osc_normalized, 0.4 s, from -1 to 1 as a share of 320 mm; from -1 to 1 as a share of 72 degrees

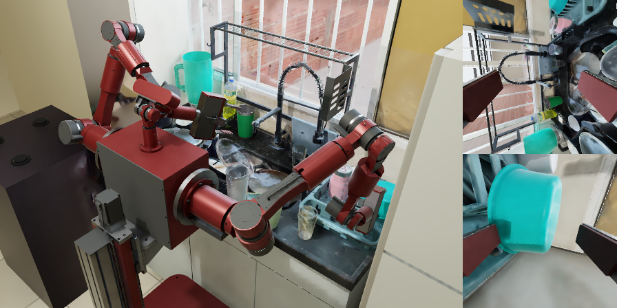R 588 -528 124, 92 5 -38, 38 5 92, 92. L 358 -19 389, 86 -34 -38, -38 7 -92, 92. Camera -634 -850 1125, 63 53 -56, 64 -76 0

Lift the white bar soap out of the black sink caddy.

[-0.058, 0.000, 0.020, 0.000, 0.000, 0.000, -0.99, 0.000, 0.000, 0.000, 0.000, 0.000, 0.000, -1.00]
